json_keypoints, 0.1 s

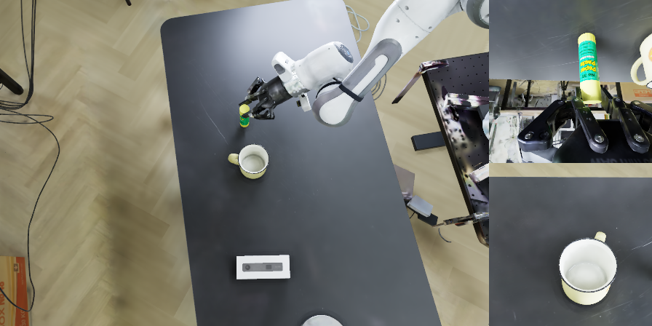R 783 -187 115, 76 4 -64, -6 100 0, 30. Camera 857 301 1174, -4 -29 -96, -99 16 -1
{"arm": {"points": [690.9, -192.6, 191.7, 784.1, -212.4, 114.7, 781.2, -162.5, 114.6]}}

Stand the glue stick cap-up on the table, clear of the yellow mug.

{"arm": {"points": [691.0, -193.8, 182.0, 783.3, -198.8, 104.8, 782.1, -178.8, 104.8]}}
